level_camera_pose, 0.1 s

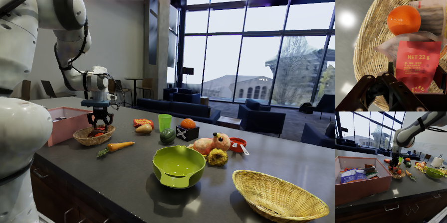R -364 333 872, 1 100 -9, -100 1 -3, 59. Camera 382, 1 23 97, 100 -4 0
R409583468501600491400501497059

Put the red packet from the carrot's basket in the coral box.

R409583468500600490400500497058
